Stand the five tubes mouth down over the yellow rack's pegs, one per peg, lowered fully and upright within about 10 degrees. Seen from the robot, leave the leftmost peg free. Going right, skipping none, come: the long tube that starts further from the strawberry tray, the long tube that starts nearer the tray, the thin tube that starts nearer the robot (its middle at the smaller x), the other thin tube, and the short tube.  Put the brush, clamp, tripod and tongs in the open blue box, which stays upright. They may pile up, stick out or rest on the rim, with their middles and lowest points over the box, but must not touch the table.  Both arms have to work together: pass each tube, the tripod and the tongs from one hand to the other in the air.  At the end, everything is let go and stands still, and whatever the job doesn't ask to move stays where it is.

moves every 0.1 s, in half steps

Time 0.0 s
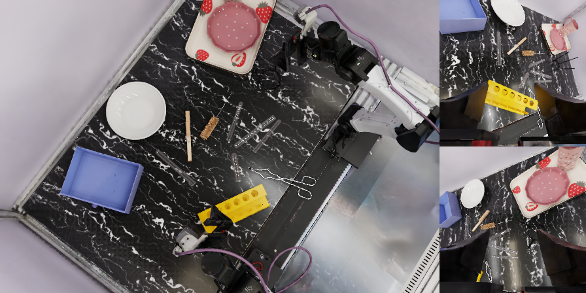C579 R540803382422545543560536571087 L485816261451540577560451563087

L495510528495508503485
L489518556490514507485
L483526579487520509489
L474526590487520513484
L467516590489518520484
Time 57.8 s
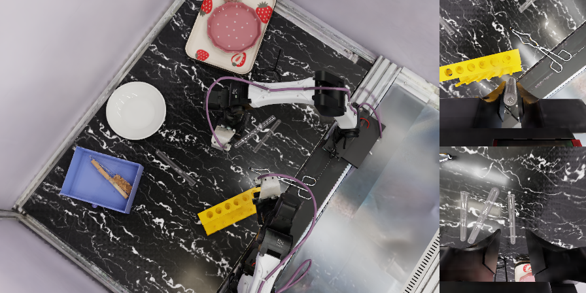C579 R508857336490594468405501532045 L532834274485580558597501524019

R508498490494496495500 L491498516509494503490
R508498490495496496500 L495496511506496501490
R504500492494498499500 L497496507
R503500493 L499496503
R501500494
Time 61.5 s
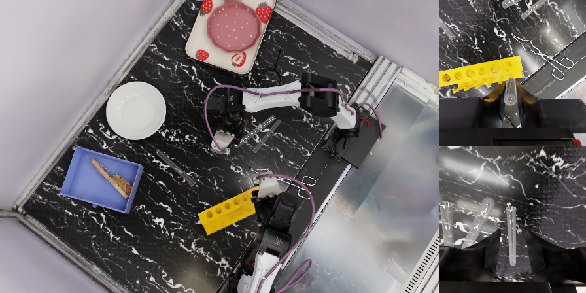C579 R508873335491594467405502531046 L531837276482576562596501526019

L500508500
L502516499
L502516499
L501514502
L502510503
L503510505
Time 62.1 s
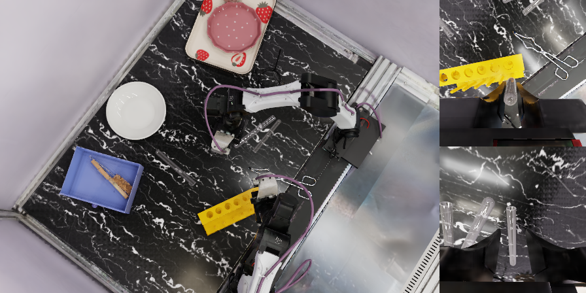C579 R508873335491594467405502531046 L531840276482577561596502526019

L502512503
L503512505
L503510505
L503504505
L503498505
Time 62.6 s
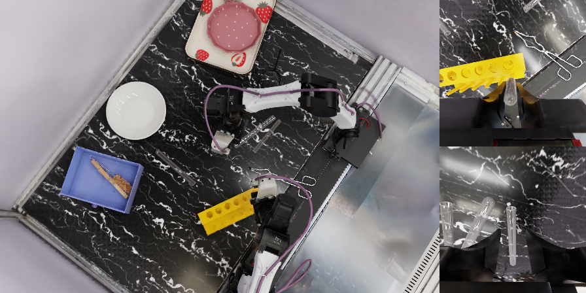C579 R508873335491594467405502531046 L530843275482577561596502526019

L503496505
L503496505
L504498502
L504498502
hold
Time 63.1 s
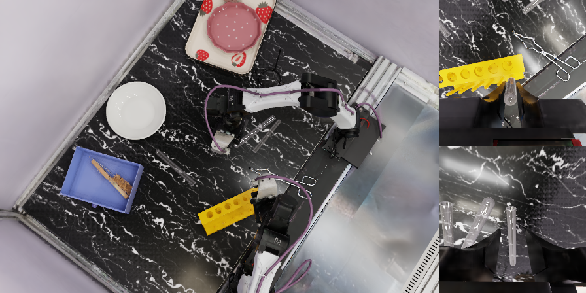C579 R508873335491594467405502531046 L531843276482577562596501526019

hold
L501510504
L500522507
L500536507
L502542506
L503546508
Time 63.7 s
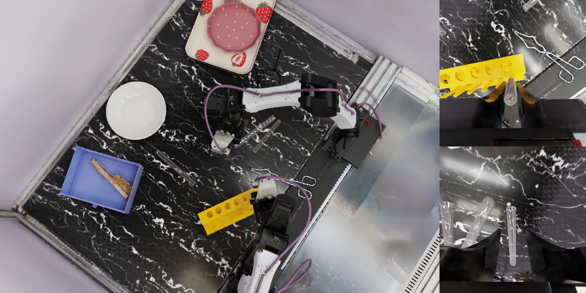C579 R508873335491594467405502531046 L531848276482577562596502526019

L503544508
L502540506
L503536505
L502528503
L502520503
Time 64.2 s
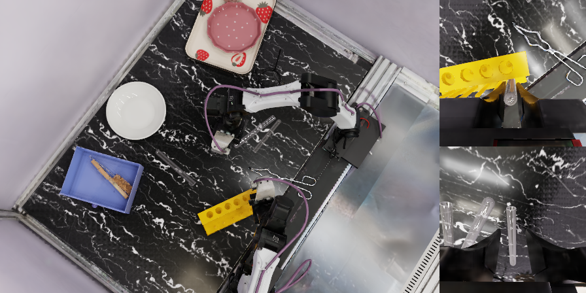C579 R508873335491594467405502531046 L530855275482577562596502526019

R499500498501500502461 L502512503502500499514
R499500498501500502461 L502506503500500500511
R500500500500500500473 L501502504500500500509
R500500500500500500494
R500500500500500500494
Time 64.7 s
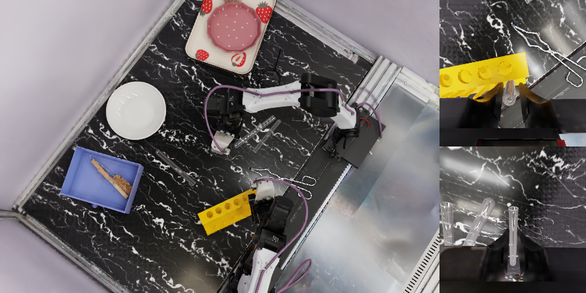C579 R508873335491594467405502531014 L531856276482576563596501526029

R501500502500500500494 L500504500
R501488502 L503494491
R501476502 L505482479
R500452500 L510458462
R496428501 L513434445
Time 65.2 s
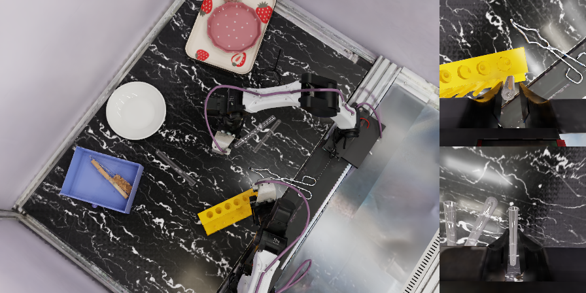C579 R509872335493594467405504531014 L532855273483576562597501525029

R502406503506488515490 L511428449500492490506
R511396505509474528490 L506432459504486481506
R532398505515464533490 L499446474502480474512
R551410504521456534490 L503454483501480470508
R559426506524454532490 L506450505504482466512
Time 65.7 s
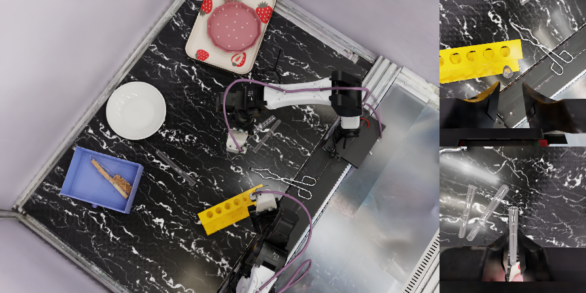C579 R515854335483594470402488518014 L533844269487575565594489532042

R561436507526452531490 L507444522506486462508
R534456508521464524490 L511456519504492471506
R534456508524464525490 L511450531505496468500
R541454504527464525490 L515444540505498465500
R562450502532460526490 L509426559506498459500
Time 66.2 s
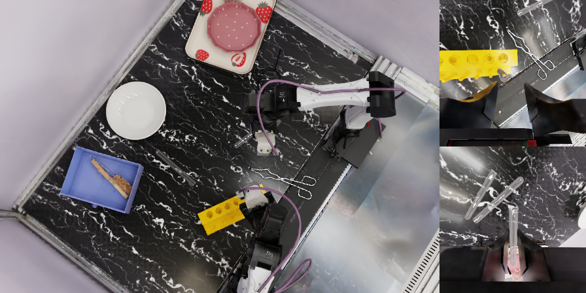C579 R527844335474594477404472494014 L531838273493575566587472541049

R565430499536458531490 L506414573508500458500
R567426496540460531490 L509408581507510461500
R570434493542462527490 L509404581505518465500
R575446486545464520490 L510404578501526473500
R575450483548466518490 L508402572497530478500
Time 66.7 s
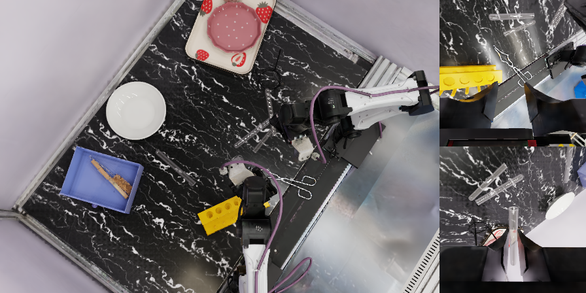C579 R542829331458590487418456463014 L527824290505575565579457544049

R564460469551472514490 L506416559488534486500
R553470461551476511490 L505430547482536491500
R533484473543488507490 L507452524482532495500
R507496471543496507490 L509462513479532497500
R484500462544500511490 L507468507478530500500
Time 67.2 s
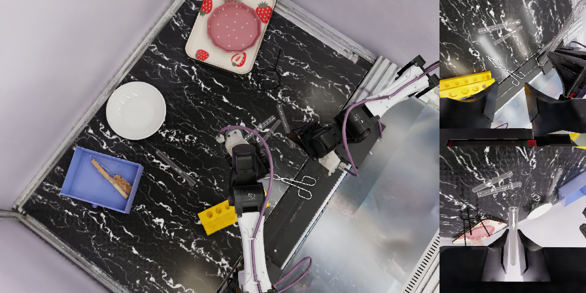C579 R553825321455589496431463438014 L526815303515579559583457537049

R475500459538500513490 L506468505481526501500
R459504450536496514490 L506478505481524501500
R445504451536496517490 L508488497479522502500
R444494453530496519490 L508488494483520500500
R434502441530490516490 L511496495484520501500
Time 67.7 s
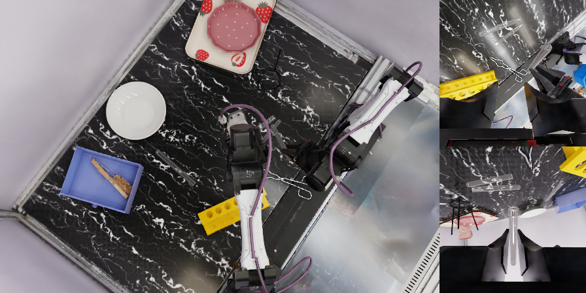C579 R550832311455588516438483423014 L525812309518586549588464531049

R431504445529490514490 L513502491486518500500
R440498454522490514490 L515498490488516501500
R442500457523488513490 L517510496492512498500
R448496463522486511490 L519518499496510498500
R451492468520488511490 L520516501498508497500
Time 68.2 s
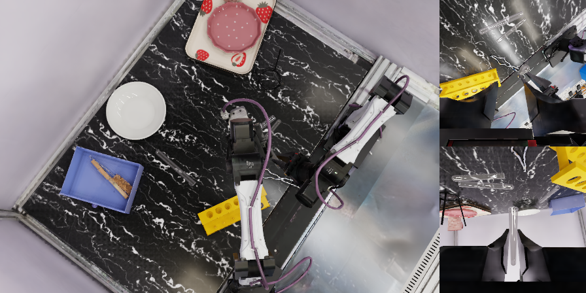C579 R543835305453585525442492419014 L525814310518588543589467530049

R462490475514492510490 L519522504498508497500
R470486484508494509490 L517522508501506497500
R475482488505496511490 L517522510501506497500
R477484487504498509490 L516520509501506497500
R478484489504498509490 L516514509
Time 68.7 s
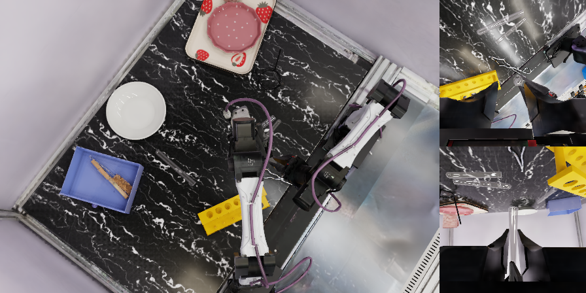C579 R541836303452584527445495417014 L527819311519589543590467529049

R478484489504498509490 L516516509
R482488491506498508490 L514518507
R487494495503498505490 L516520509
R493498497 L513514505
L514510503
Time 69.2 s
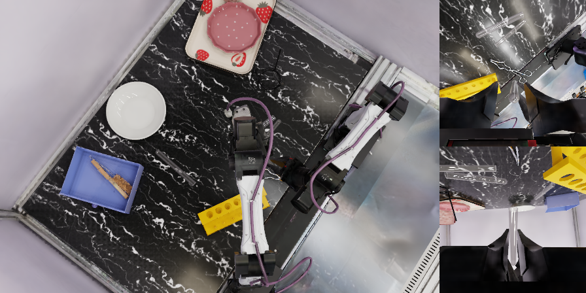C579 R539834302449581528446495416014 L527822313519588543590467528049

L513506501
L512502499
L511502498
L512502497
L511502498
L511502498
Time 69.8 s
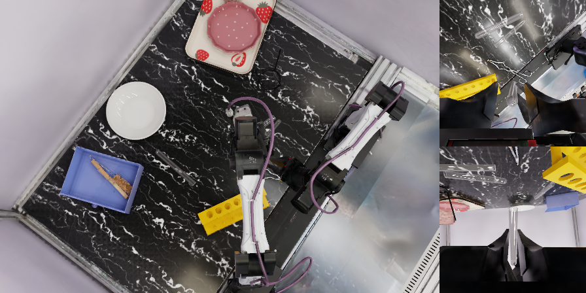C579 R538834302449581528446495416014 L528822313519588543590467527049

L508500497
L505500497
L505498497
L502498496
hold
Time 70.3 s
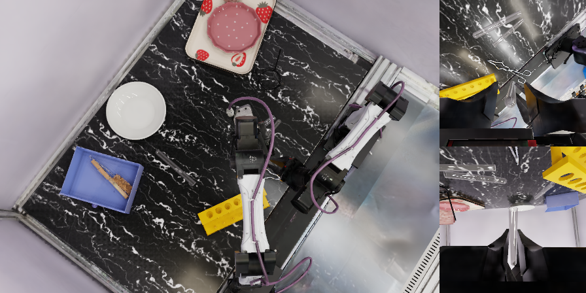C579 R538834302449581528446495416014 L529822313521588543590466526049

hold
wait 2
L499498496499498498500
L498496494498498494500
L498496494498498494482
L497498495499498496482
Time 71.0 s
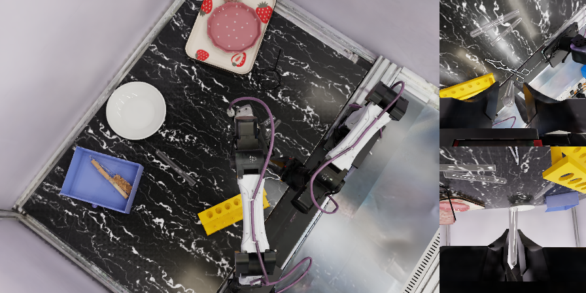C579 R538834302449581528446495416014 L530822313523588542590464526039

L498498497501498497486
L495498496
L494496499
L494494499
L496492501
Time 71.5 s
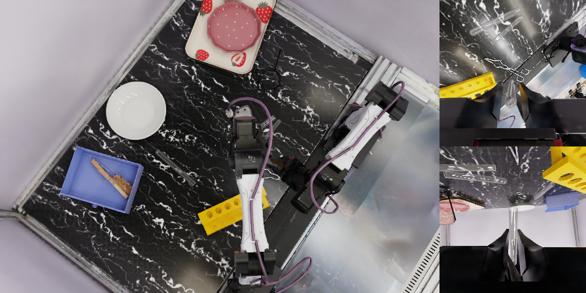C579 R538834302449581528446495416014 L529823312523588541589464528032

L498494501503500501475
L500492500503500501475
L500492500503500501483
L500494500503500501493
L500494500503500501493
L500494500503500501493
R501500502500502500528 L498494501
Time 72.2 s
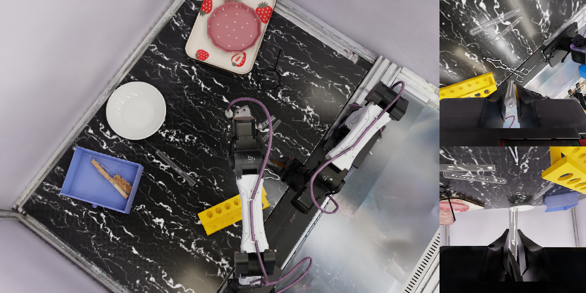C579 R538834301449581527446495416015 L529822312523588542589463528014

R503500501500502500528 L498496501
R506498501500502500525
R506496501
R514482495 L499504503
R522470490 L501506504
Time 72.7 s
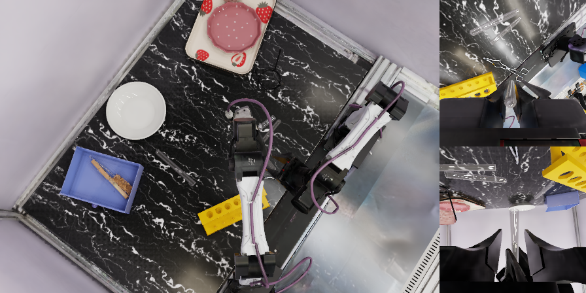C579 R539833301449582527446494416041 L529821312523587543589463527014

R535454484 L499506503
R543446485 L499506503
R549438498496510508500 L510490493500498507490
R553434510487520513500 L520474484500494514490
R555432531477530520500 L525458473501492519490
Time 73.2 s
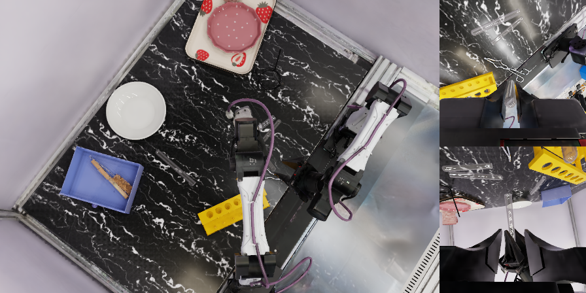C579 R546823296447582523444487418041 L530821312521588542589465528014

R552422545471534525500 L532442461503490522490
R545420559465536526496 L527428455506488523490
R542424566462536523500 L518422452507486524490
R533442574460534520500 L513428448507486524490
R527460579460532515500 L511436444505486525490
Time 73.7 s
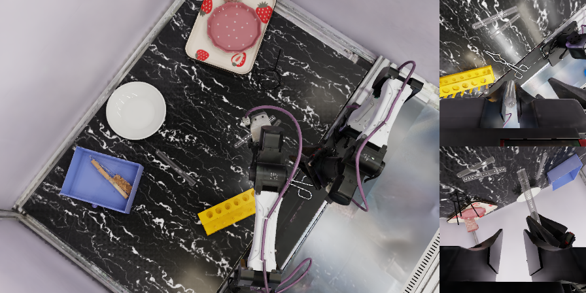C579 R554811304442580514434464434037 L537812306511588546592474529014

R510492578459530511500 L507444439505486525490
R497528577459530504500 L503444437505484525490
R482560556457526498500 L497448435507484524490
R470572527453520495500 L492450431510484525490
R462574504451516495500 L481462426510484525490
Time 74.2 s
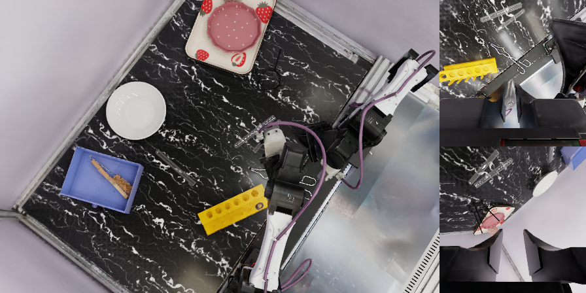C579 R555813322442581506423447466037 L541802295498586550593484532014

R456574491449512496500 L473474424510486525490
R455572484446510495500 L461496425508486526490
R453570481446510495500 L453516430505486525490
R454566478445510494500 L449530443507486524490
R453564477445508494500 L448534455511486524490
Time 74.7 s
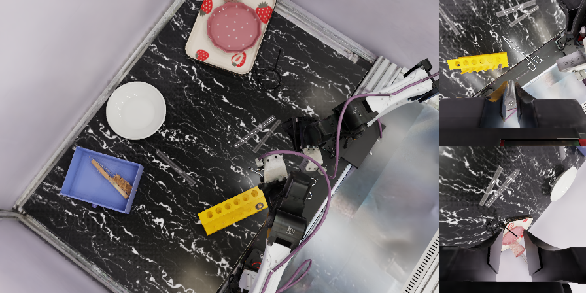C579 R550825326446584494416446493037 L537802281488584554593491535014

R454564475446510491500 L450536469516488523490
R454566475447510490500 L452534479519490521490
R458566473448512487500 L456532491521490520490
R459566475447516485500 L459532496521492520490
R462564475446518484500 L462530504521492520490
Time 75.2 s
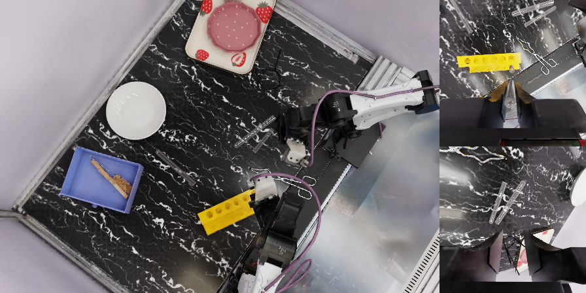C579 R544836327452585478413455518037 L529811273479579558592496539014

R463562477446520484500 L464528508518494519490
R467562476447520483500 L468526510517494518490
R470560477449522482500 L472524512517496518490
R472558476450522480500 L476522511516496516490
R475554478454520483500 L480516513515496514490
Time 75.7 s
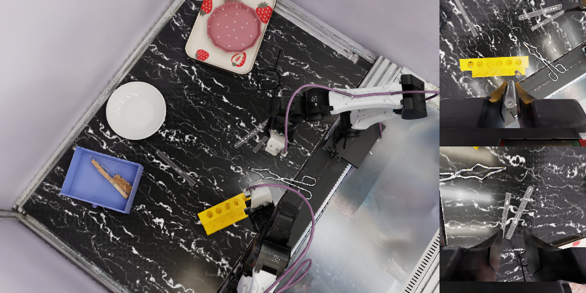C579 R538846327458583462414476544037 L525819271473572564591498540014

R480544477461516485500 L483508514512494514490
R485536478466514489500 L487500516509496513490
R488530479470512491500 L490498514506496513490
R490530482472510490500 L491496511505498511490
R493530483476510490500 L491496508504498509490
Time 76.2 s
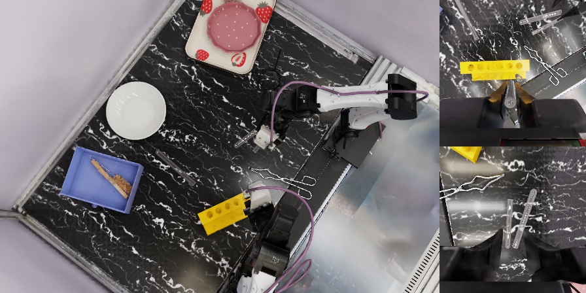C579 R536851326460580455418490556037 L524820272471569566591498541014

R496532483476508490500 L490498507501498509490
R496530483477508491500 L490498507501498509490
R497528485477508491500 L492498506501498509490
R500526486483506492500 L493500504500498507490
R502520484485502496500 L497502502
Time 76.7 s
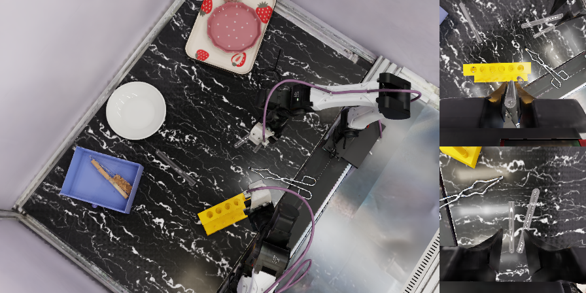C579 R535854326461578451421499561037 L523819272468567567591501542014

R503516486489500498500
R503514486490498500500
R504514488490498500500
R504514488492498498500
R503514491492498498500
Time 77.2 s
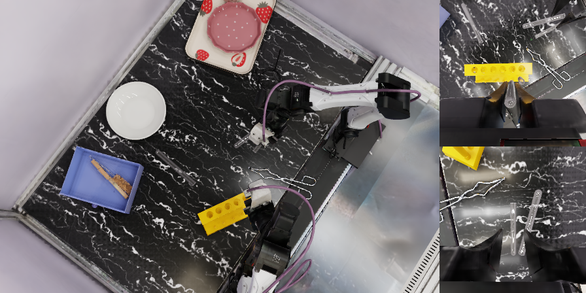C579 R535855325462577449421501561037 L523819273467567566591502542014

R500508493
R499504496
R499500498
hold
hold
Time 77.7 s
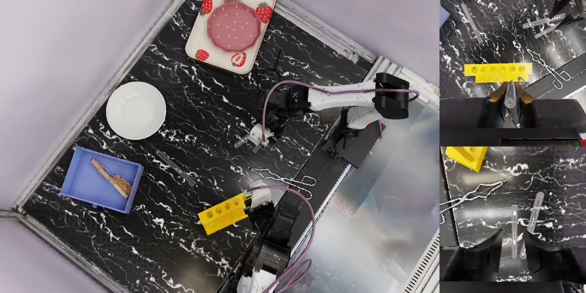C579 R535856324462576447420503561037 L523819273467567566591502542014

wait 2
R497514502 L501510502501500497490
R495530503503502501500 L499520503
R491544504 L500528507499500496490
R489550505503504501500 L500528510502502492490
R485532506505504504500 L502516513503502493490
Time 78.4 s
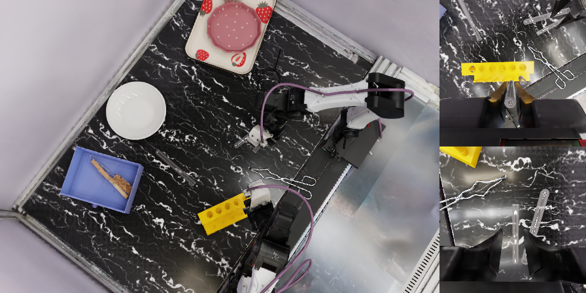C579 R535862324463576447421505561037 L522825272468569565591503542014

R485528506504504507500 L502510511504502495490
R485524506504502507500 L504504509504502495490
R488528508505502504500 L504504507504502495490
R492522506 L503504505
R493518504 L502500506
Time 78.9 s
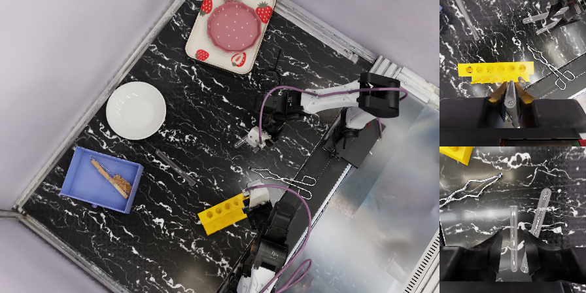C579 R534867324462576447421504562037 L522826273469569565591501542014

R493514504505502504500 L502496506
R495518506 L501496504
R496518505 L501498504
R496518505 L499498503
R496518505
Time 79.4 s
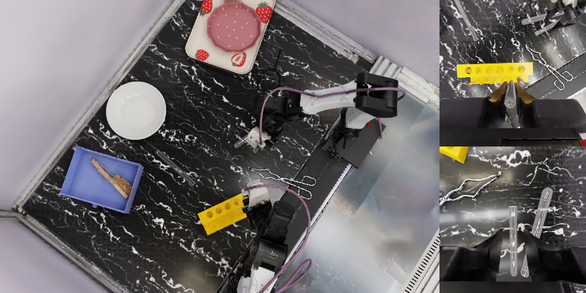C579 R534869324461575447421503562037 L522826273470569566591500542014

R496514505
R496510505
R496504505
R496504505
R498504504
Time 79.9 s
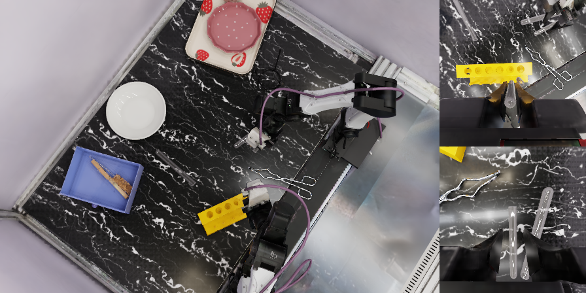C579 R534870324460575447422502562037 L523826273470569567591499541014

R499504506
R499504506
R501504504
hold
hold
